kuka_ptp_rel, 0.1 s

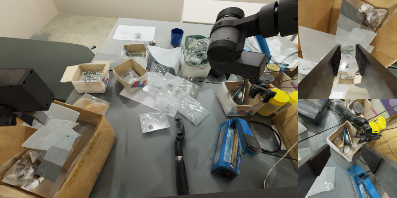R joints 24 86 128 78 103 -75 -75, 523 -380 181, 15 -55 -82, -72 -63 29, 61. L joints -52 57 30 -104 48 -85 -56, 349 274 247, -1 0 -100, 2 100 0, 24. Torso joints 502. Base. Head -3 54. Camera 153 -8 585, 59 -4 -81, -7 -100 0

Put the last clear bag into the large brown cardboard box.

R: GRIP(60.5)
L: PTP_REL {A1 0.37, A2 -0.02, A3 0.43, A4 -1.41, A5 1.18, A6 1.76, A7 -0.86}
L: GRIP(0.0)
